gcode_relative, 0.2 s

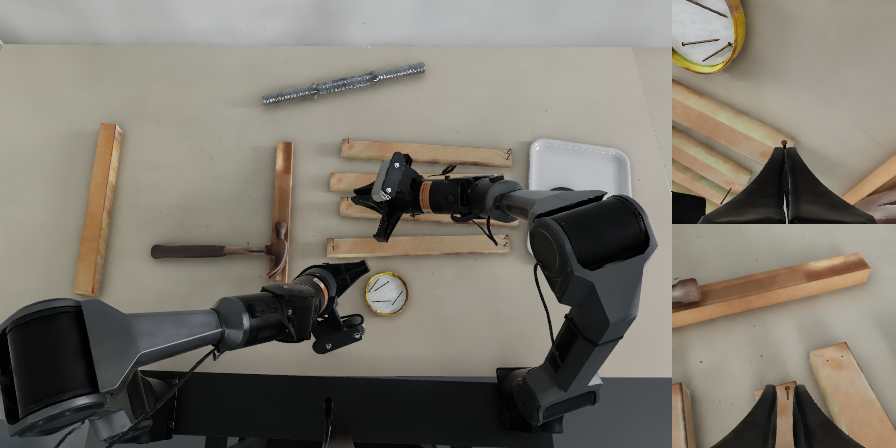R 339 -47 68, 26 78 -57, 94 -33 -2, 9. L 187 13 78, 40 -20 -90, -30 90 -33, 1. Camera 1 4 851, 34 -1 -94, -2 -100 0

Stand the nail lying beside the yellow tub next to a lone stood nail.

T1 G91 G1 X0.0 Y0.0 Z0.0 A0.0 B0.0 C0.0 S8.7
T2 G91 G1 X4.9 Y-0.1 Z3.6 A-1.9 B0.4 C1.4 S0.0
